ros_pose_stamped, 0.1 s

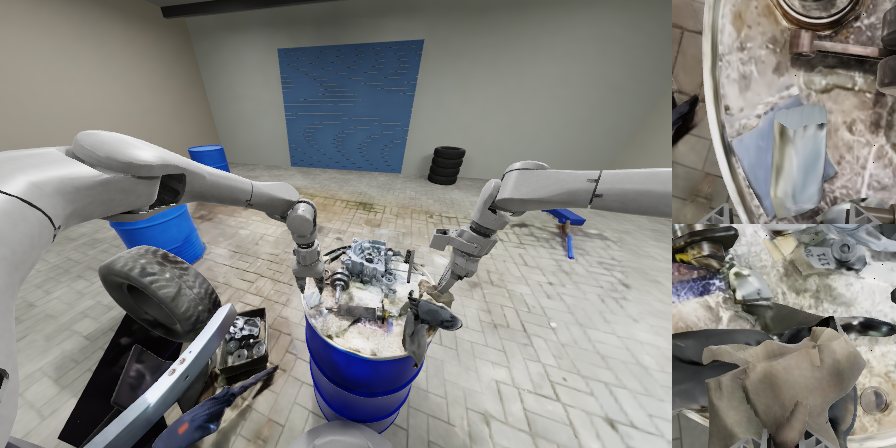R 486 -317 162, 6 12 -99, 89 -47 0, 12. L 539 112 90, 10 0 -99, -5 -100 0, 56. Base. Camera 51 23 669, 86 0 -51, 0 -100 0
right_pose: {position: {x: 0.4857, y: -0.3165, z: 0.1624}, orientation: {x: -0.854, y: -0.516, z: -0.058, w: 0.038}}
right_gripper: {position: 0.0117}
left_pose: {position: {x: 0.5393, y: 0.1124, z: 0.0898}, orientation: {x: 0.998, y: -0.027, z: 0.052, w: 0.000}}
left_gripper: {position: 0.0564}
base: {forward: 0.0000, left: 0.0000, turn_left: 0.000}

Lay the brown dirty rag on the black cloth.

right_pose: {position: {x: 0.4866, y: -0.3186, z: 0.1508}, orientation: {x: -0.854, y: -0.516, z: -0.059, w: 0.036}}
right_gripper: {position: 0.0000}
left_pose: {position: {x: 0.5394, y: 0.1125, z: 0.0897}, orientation: {x: 0.998, y: -0.027, z: 0.052, w: 0.000}}
left_gripper: {position: 0.0579}
